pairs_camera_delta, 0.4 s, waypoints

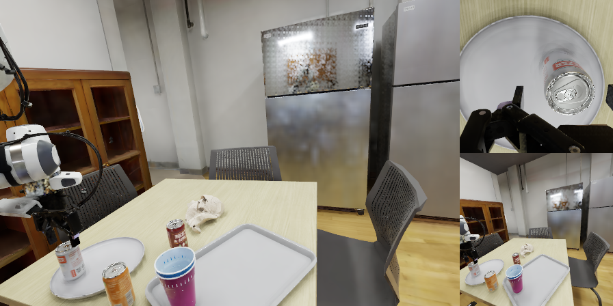R -477 265 683, 13 96 25, -95 4 32, 86. Camera 490, -11 -96 -25

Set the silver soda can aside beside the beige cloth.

position x=-1 y=+26 z=+13 rotation rx=+0.4 ry=-0.2 rz=+0.8 grip=+1
